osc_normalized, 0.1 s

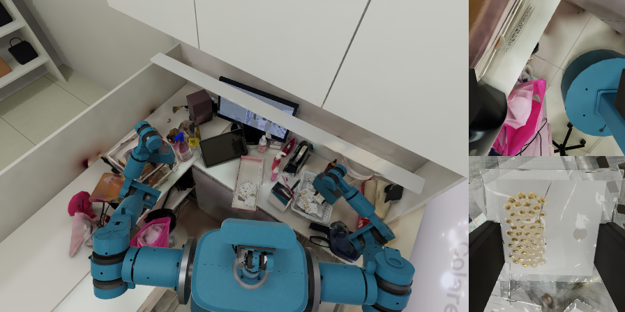R 464 -386 40, 1 -2 -100, -78 -62 1, 47. L 470 405 230, 4 -3 -100, -2 -100 3, 72. Camera -110 48 1288, 53 2 -85, 8 -100 2

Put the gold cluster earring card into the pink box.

[-0.004, -0.003, 0.031, 0.000, 0.000, 0.000, -0.21, 0.000, 0.000, 0.000, 0.000, 0.000, 0.000, -1.00]
